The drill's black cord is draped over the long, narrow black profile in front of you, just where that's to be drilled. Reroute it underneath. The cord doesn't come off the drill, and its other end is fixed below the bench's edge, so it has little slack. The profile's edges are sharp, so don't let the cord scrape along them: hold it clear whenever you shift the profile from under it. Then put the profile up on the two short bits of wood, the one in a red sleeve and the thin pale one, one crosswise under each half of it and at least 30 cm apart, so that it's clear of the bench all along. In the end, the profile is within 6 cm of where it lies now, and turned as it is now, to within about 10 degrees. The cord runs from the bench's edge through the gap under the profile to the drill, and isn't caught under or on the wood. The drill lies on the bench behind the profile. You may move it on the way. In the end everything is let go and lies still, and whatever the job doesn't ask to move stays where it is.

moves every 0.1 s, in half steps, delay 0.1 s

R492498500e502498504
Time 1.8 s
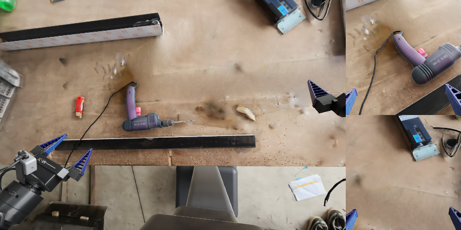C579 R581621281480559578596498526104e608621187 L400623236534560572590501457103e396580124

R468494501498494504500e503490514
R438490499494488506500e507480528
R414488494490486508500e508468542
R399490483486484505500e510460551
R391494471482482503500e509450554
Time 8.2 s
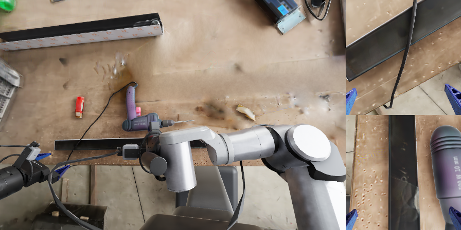C579 R448655230443582498496500600097e549606234 L351657213512597523590500456097e381577147

R490524496500500500474 L502518504500500500460
R490524498500500500493e496494502 L502520504500500500460
R488526497e496490504 L502522504500500502469
R492522500 L502520502500500502484e500522498
R492522500 L504518504e500524498
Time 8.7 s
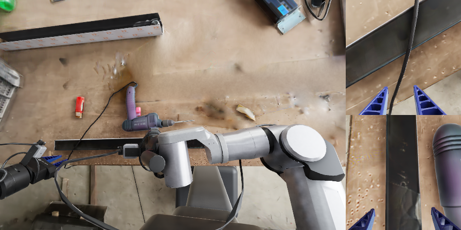C579 R446661230443582498496500600065e547607234 L351662214511597523590500456030e381579148

R488524499 L506520504
R490524498 L504520504
R490524498e494492504 L502520502
R490526498e492490504 L502522504
R494524500 L502520502
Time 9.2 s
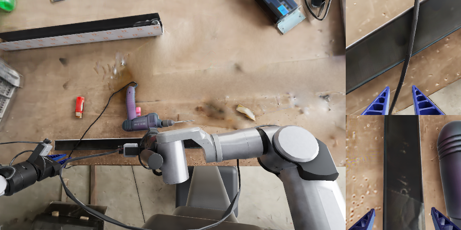C579 R443667230443582498496500600064e545607233 L352667215511597523590500456028e381583148

R490524500 L502520502
R488524497 L502522504
R490524498 L502520502e502522502
R494512498500500500460e494492504 L500510500500500500472e502518500
R498504498500500500460e498488506 L500502500500498498472
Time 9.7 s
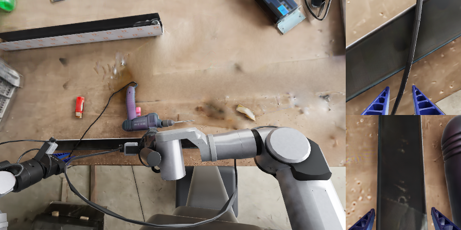C579 R441672230443582498496500600058e543608232 L353671216511597523590500456022e380585149

R502500500500500500460 L500500500500500500485
R502500500500500500460
R500500500500500500460
R500500500500500500460
L498488500
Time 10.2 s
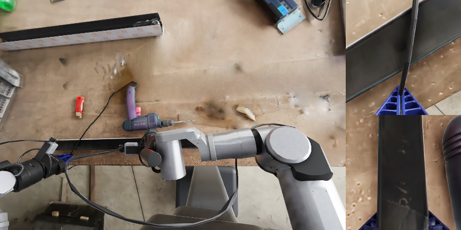C579 R440673230443582498497500600046e543607233 L353671216511597523590500456004e381586149

L498478500
L500474500
L502476500
Re498482508 L502478500
Re498480508 L500480500
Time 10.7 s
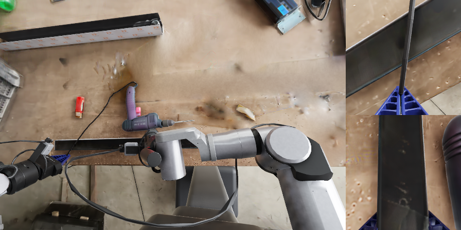C579 R440673230443582498497500600046e543607233 L353667216511597523590500456004e381584148

L500488500
R500496498 L500490502
R500494500 L498488504e500508502
R500492500 L496486506e500508504
R498492500 L496488510
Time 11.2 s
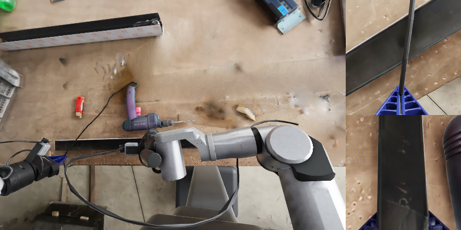C579 R441673230443582498496499600046e543605234 L352663216511597522590500456004e381584148

R496490500e498474510 L496488506
R496490500e496472510 L498488506
R496490502 L498490506
R496490500 L498490506
R494490500 L498490506
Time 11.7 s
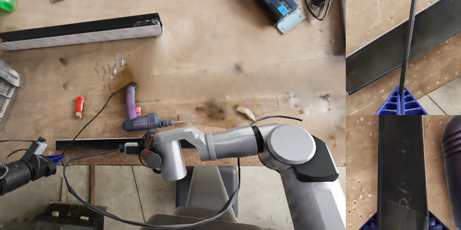C579 R441672230444583498496499600046e543602235 L351661217511597523590500456004e380584149

R494490500 L498492506
R494490500 L498492506
R494490500e498476508 L500492506
R494488500e498474508 L500490506e500510502
R496490502 L500490506e500512502
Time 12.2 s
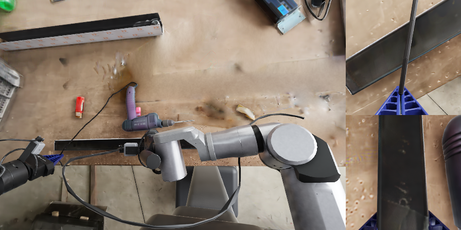C579 R441671230443582498496500600046e543601235 L351660217511597522590500456004e380583150

R498494500 L498492508
R498494500 L498492506
R498492500 L498492504
R496492500 L498490506
R496492500 L500492506
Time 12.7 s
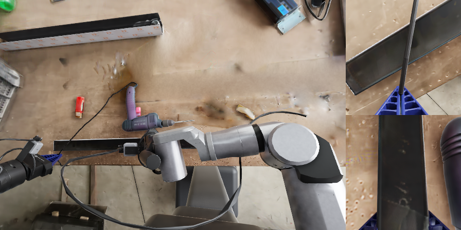C579 R441670230443582498496499600046e543599236 L350659218511597523590500456004e380584151

R496494500e496480506 L500494506
R496494500e496482506 L502496504
R498496500 L502496504
L502498504
L502498504
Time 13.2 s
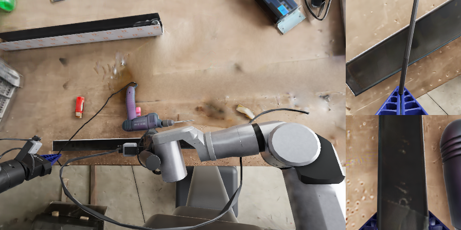C579 R441670230443582498496499600046e542598236 L350658218511597523590500456004e380584151

L502498504
hold
hold
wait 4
R530500501
R560500503
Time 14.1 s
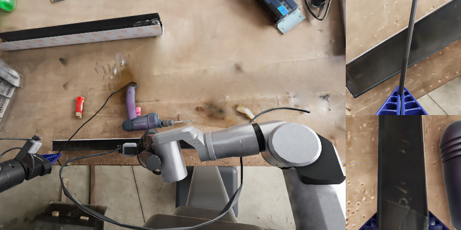C579 R442669230443582498496500600046e544597237 L350658218511597523590500456004e380584151

R566502503
R564500493
R567500489
R560502491
R559502481
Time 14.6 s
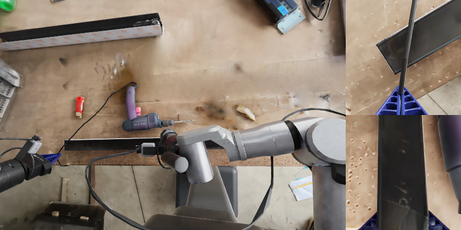C579 R458669230443582499497499600046e559596238 L350658218511597523590500456004e380584151

R563500475
R557502475
R554502468
R556502461
R554504460
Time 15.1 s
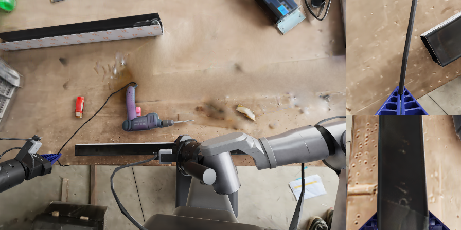C579 R473669225442582499497499600046e573595236 L350658218511597523590500456004e380584151

R552502458
R556502457
R552502454
R533512470
R521524481
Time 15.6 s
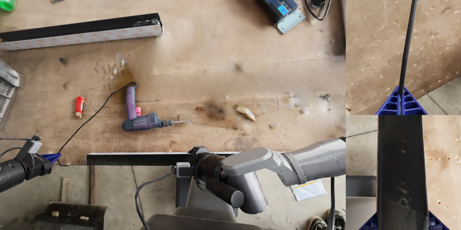C579 R486669215443582499497499600046e585596231 L350658218511597523590500456004e380584151

R510518490498500500524
R504506494498500500524
R500500498500500500521
R504504500
R504504500
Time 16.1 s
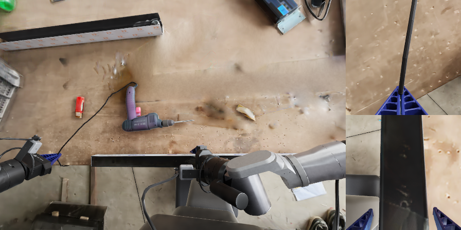C579 R487671213442581498496500600069e587597229 L350658218511597523590500456004e380584151

R504504500
R504504500
R502460500
R502414500
R494404534502514502493
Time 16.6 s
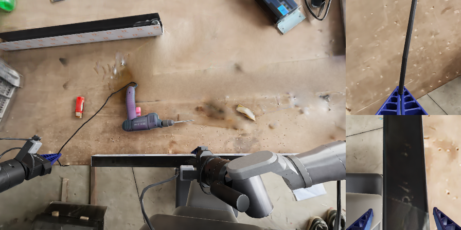C579 R488667213443582497497501600069e587595230 L350658218511597523590500456004e380584151

R495422562502530500493
R498458544502520500495
R497484516e500500500
Re500510498
hold
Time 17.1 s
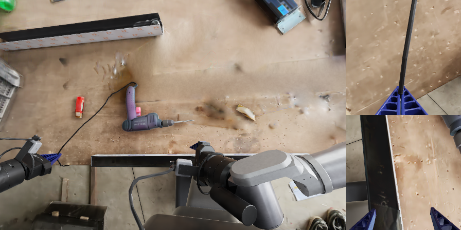C579 R487654221443582506510500600063e588586232 L350658218511597523590500456004e380584151

hold
hold
L506508496
L514518493
L517524489
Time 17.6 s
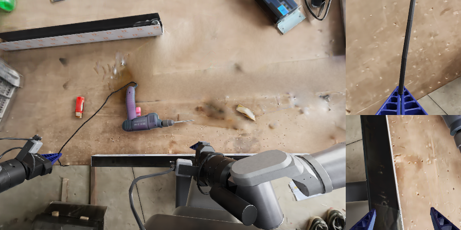C579 R487654221443582506510500600063e588586232 L351658219511597523590500456004e380584150

L519526487
L519526487
L519526487
L517524487
L515522489
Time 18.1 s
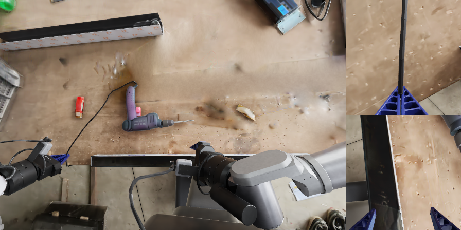C579 R487654221443582505510500600063e588586232 L356664217511597523590500456004e381587147

L515522489
L517524487
L519526485
L519526485
L519526487
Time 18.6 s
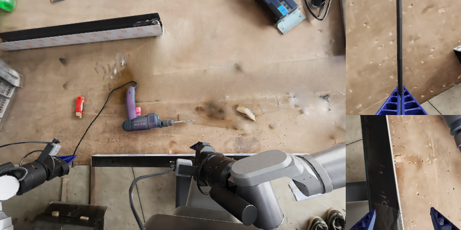C579 R487654221443582505510500600063e588586232 L360669215511597524590501456004e383589144

L519526487
L519526485
L517522487
L508514490500498498523
L502508494500498498523
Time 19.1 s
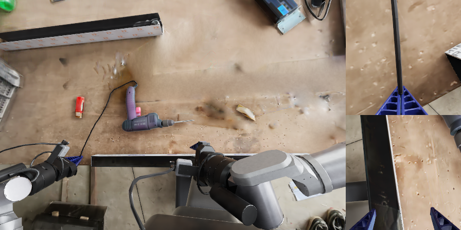C579 R487654221443582505510500600063e588586232 L364674213511597524590501456006e384591142

L500504494498498500516
L500504494
L498504494
L498504494
L498504496
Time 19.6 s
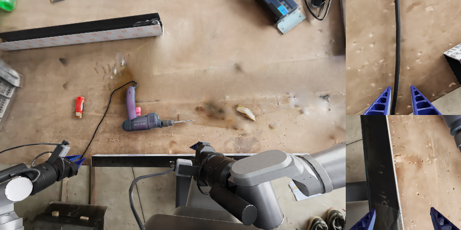C579 R487654221443582505510500600063e588586232 L364674213511597523590500456025e385591141

L496490500500488500512
L494478506500478500512
L496476508500478500507
L496476508500478500513
L496472508500476502512
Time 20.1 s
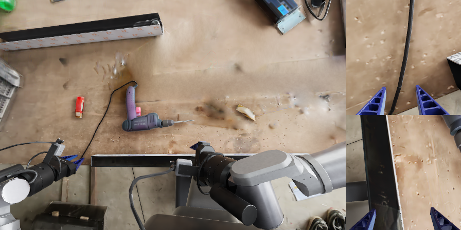C579 R487654221443582505510500600063e588586232 L363671214508597525595499470039e385590141

L496474508500478502507
L496474508500480500512
L494472508500476500512
L496474510500478500507
L498486506500490502500
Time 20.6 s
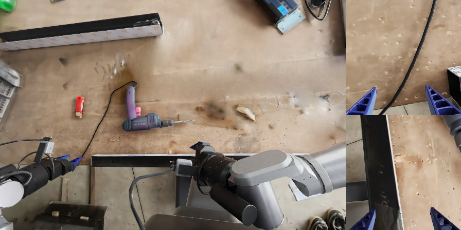C579 R487654221443582505510500600063e588586232 L362664216503596526600499492059e385587140

L500496502
hold
hold
hold
L499500512
L497500524502500500500
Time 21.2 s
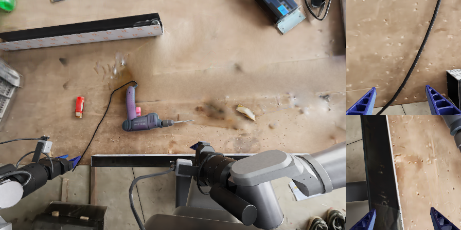C579 R487654221443582505510500600063e588586232 L362663216501597526600500495059e384587141

L497500532
L499500532504500498500
L499500532
L499500532
L499498526504500500500
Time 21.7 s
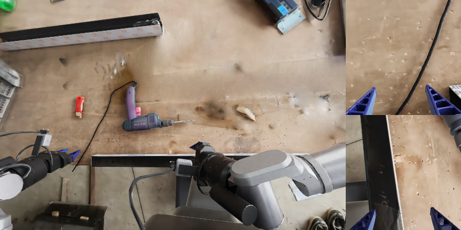C579 R487654221443582505510500600063e588586232 L361663223501596528600500495059e382587146

L499498526
L499502528
L498500534504500500500
L499500532
L497500530504500498500
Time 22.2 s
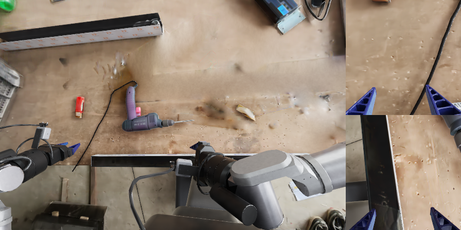C579 R487654221443582505510500600063e588586232 L361663230501595531600500495059e380587150

L497498532
L499500526
L501498528504500500500
L499500530
L499500532
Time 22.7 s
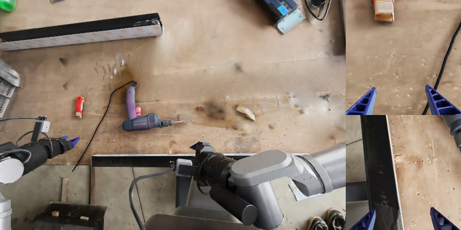C579 R487654221443582505510500600063e588586232 L360663237502594533600500495059e379587155

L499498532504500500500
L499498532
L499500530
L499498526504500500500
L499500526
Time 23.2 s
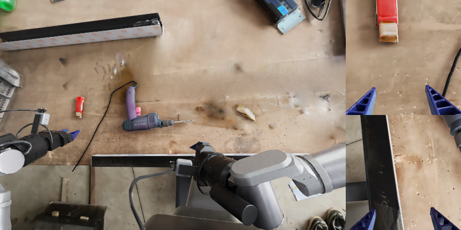C579 R487654221443582505510500600063e588586232 L359663245501594535600500495059e377587161

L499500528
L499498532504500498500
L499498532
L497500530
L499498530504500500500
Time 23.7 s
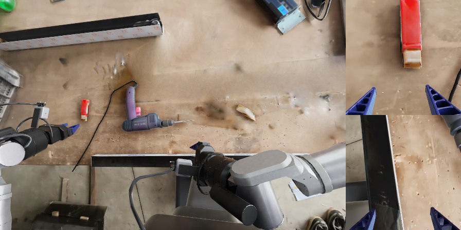C579 R487654221443582505510500600063e588586232 L359663251502593537600500495059e377587166

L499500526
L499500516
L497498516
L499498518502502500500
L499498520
